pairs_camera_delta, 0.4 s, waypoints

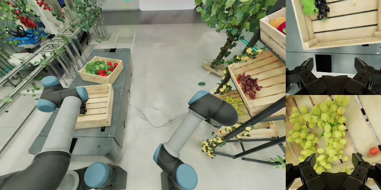R 742 137 1079, 79 28 54, -27 96 -10, 75. L -532 113 810, -10 65 75, 99 10 5, 85. Camera 978, -3 -65 -76

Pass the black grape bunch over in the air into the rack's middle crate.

R: position x=+0 y=+0 z=+0 grip=-1 | L: position x=-50 y=-98 z=+176 rotation rx=+1.2 ry=-7.6 rz=+9.6 grip=+1
